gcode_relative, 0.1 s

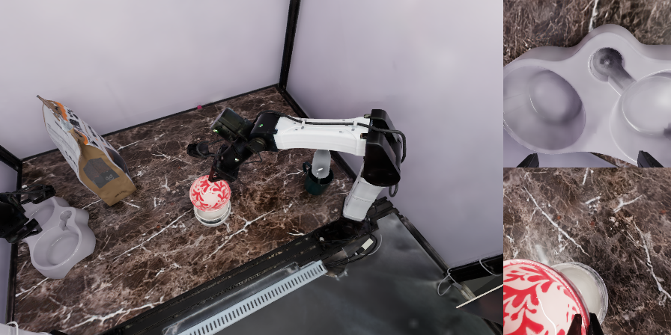R 271 -61 168, 14 61 -78, 85 -48 -22, 7. L 382 457 116, 21 0 -98, -88 -43 -19, 79. Camera -107 -3 779, 50 -24 -83, -42 -91 1

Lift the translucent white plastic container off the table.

T1 G91 G1 X0.0 Y0.0 Z0.0 A0.0 B0.0 C0.0 S0.0
T2 G91 G1 X0.0 Y0.0 Z0.0 A0.0 B0.0 C0.0 S78.6
